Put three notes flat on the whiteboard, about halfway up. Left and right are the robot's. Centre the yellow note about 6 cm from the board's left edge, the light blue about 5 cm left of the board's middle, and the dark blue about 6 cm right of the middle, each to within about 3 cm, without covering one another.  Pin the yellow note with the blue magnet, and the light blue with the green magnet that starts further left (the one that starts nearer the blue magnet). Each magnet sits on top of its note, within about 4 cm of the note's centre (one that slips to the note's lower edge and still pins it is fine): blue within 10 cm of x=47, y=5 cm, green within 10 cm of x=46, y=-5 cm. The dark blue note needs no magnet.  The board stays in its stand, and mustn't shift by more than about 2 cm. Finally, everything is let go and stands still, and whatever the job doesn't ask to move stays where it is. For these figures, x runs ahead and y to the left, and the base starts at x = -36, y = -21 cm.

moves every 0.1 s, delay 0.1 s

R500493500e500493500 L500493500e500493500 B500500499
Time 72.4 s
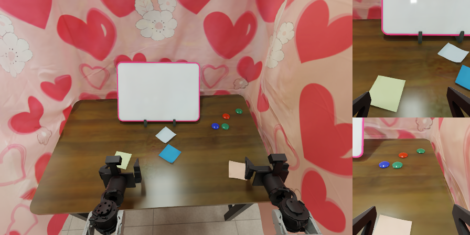C551 R576652324499534594600499502089e572644165 L451656323499537593600497502089e460644164 E500551

R498485501e500487501 L500486500e501486500
R498479501e500481501 L501481500e502480500
R499478501e500478501 L501478500e501478500
R499478500e500478500 L500478500e501478500
R500477500e500478500 L500478500e500478500
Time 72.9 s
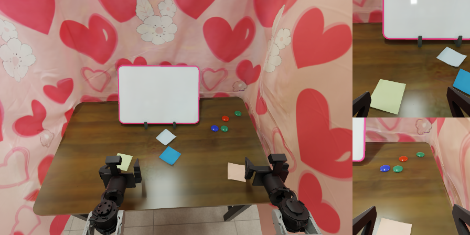C550 R582651323499534594600499501089e577642164 L457654323500537593600497501089e465643164 E500551

R500477500e500478500 L500478500e500478500
R500477501e500477500 L500477500e501477500
R499477501e500477500 L501477500e501477500
R499477500e500477500 L501477500e501477500
R500477500e500478500 L500478500e500478500
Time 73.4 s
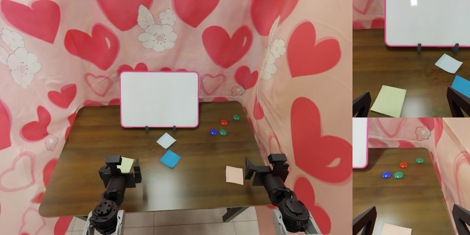C550 R576647327498534594600499502089e573639167 L451650325499537593600497503089e460639166 E500551

R500477500e500478500 L500478500e500478500
R499477500e500478500 L500478500e500478500
R499477500e500478500 L500477500e501478500
R500477501e500477500 L501477500e501477500
R500477501e501477500 L501477500e501477500
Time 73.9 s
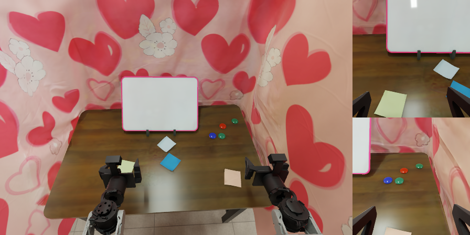C551 R580651322497534594600499503089e578642163 L455654320498537593600497503089e466643161 E500551

R500477500e500477500 L500478500e500477500
R500478500e500478500 L500478500e500478500
R500478500e500478500 L500478500e500478500
R500478500e500478500 L500477500e500478500
R500478500e500477500 L501477500e500478500
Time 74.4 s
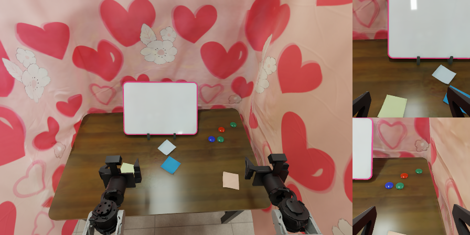C551 R576651324499534594600499501089e572642165 L451654324499537593600497502089e459642165 E500551

R500478500e500477500 L501478500e501478500
R500477500e500477500 L500478500e501478500
R500477500e500477500 L500478500e500478500
R500478500e500477500 L500478500e500478500
R500478500e500477500 L500478500e500478500
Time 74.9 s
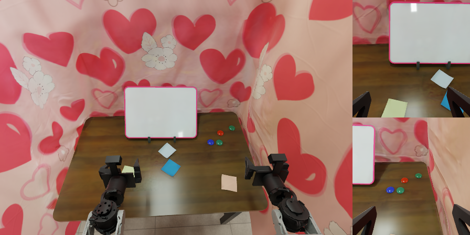C551 R578652326498534594600499503089e576644167 L453655324498537593600497503089e464644165 E500551

R500477500e500478500 L501478500e501478500
R500477500e500478500 L501478500e501478500
R500478500e500477500 L500477500e500478500
R500477500e500477500 L500477500e500477500
R500477500e500477500 L500477501e500477500
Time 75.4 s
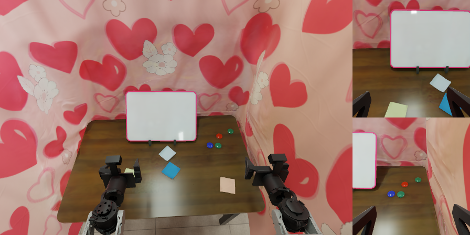C551 R575651326499534594600499502089e571642166 L450654325499537593600497502089e458643166 E500551

R500477500e500477500 L500477501e500478500
R500478500e500478500 L500478500e500478500
R500478500e500478500 L500478500e500478500
R500478500e500478500 L500478500e500477500
R500479500e500479500 L500480500e501479500
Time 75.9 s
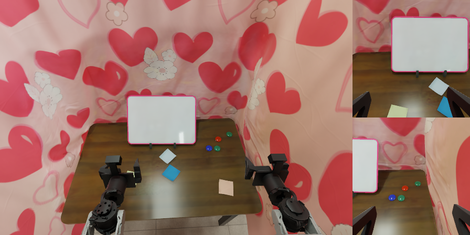C551 R574645322499534594600499502089e570637163 L449648322499537593600497502089e458638163 E500551

R500486500e500486500 L500487500e501486500
R500493500e500493500 L500493500e500493500
R500498500e500498500 L501497500e500497500
Re500499500 Le500498500
R500498501e500499500 Le500499500
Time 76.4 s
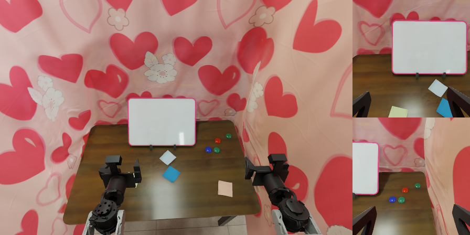C551 R578650322499534594600499502089e574642163 L453653321499537593600497502089e461642162 E500551

R500498501
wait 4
B504502500
B509505499
B513507500
B516509500
B517509500
B517509500
B517509500
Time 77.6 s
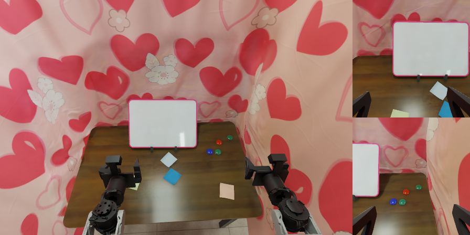C551 R578651325499534594600499501089e574643166 L453654325499537593600497502089e462643166 E500551

B517510500
B517510500
B517510500
B517510500
B517510500
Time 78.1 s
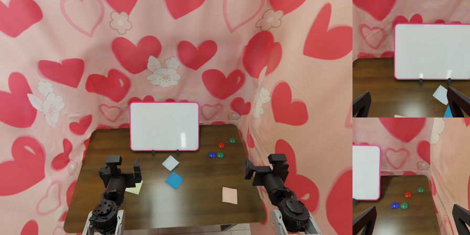C551 R577651325499534594600499501089e572642166 L452654325500537593600497502089e460643166 E500551

B517509500
B517509500
B518509500
B518510500
B518510500
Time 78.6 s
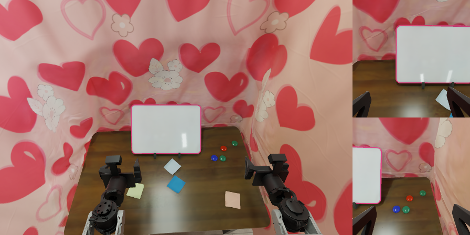C551 R574650329499534594600499502089e571642169 L449653328499537593600497502089e459642169 E500551

B517510500
B517510500
B517510500
B517510500
B517509500
